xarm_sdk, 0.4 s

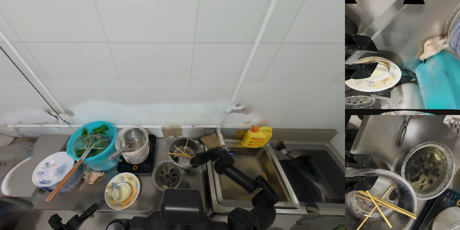R 440 -113 101, 8 38 -92, 88 41 24, 15. L 128 510 125, 68 -23 -70, 50 -54 67, 25. Camera -42 22 1163, 68 3 -73, 4 -100 0
right.set_servo_cartesian([439.8, -113.4, 100.6, 165.1, -17.3, 119.8])
right.set_gripper_position(120)
left.set_servo_cartesian([127.8, 509.8, 124.7, 136.0, -14.7, 56.7])
left.set_gripper_position(198)

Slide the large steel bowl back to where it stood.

right.set_servo_cartesian([424.2, -144.1, 100.4, 165.3, -17.2, 119.5])
right.set_gripper_position(0)
left.set_servo_cartesian([127.7, 509.8, 124.6, 136.0, -14.7, 56.7])
left.set_gripper_position(201)
